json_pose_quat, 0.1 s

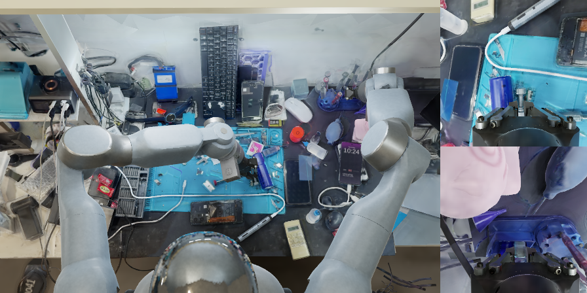R 709 -483 40, 45 0 -89, -1 100 0, 18. L 417 -144 13, -6 -42 -90, -16 90 -41, 11. Camera 14 -15 1269, 38 -1 -93, -1 -100 1
{"right": {"position": [0.709, -0.483, 0.040], "rotation": [0.230, -0.007, 0.973, 0.001], "gripper": 0.018}, "left": {"position": [0.417, -0.144, 0.013], "rotation": [0.048, 0.073, -0.973, 0.214], "gripper": 0.011}}

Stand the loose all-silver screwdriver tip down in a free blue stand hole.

{"right": {"gripper": 0.030}, "left": {"position": [0.418, -0.144, 0.013], "rotation": [0.048, 0.074, -0.973, 0.213], "gripper": 0.000}}
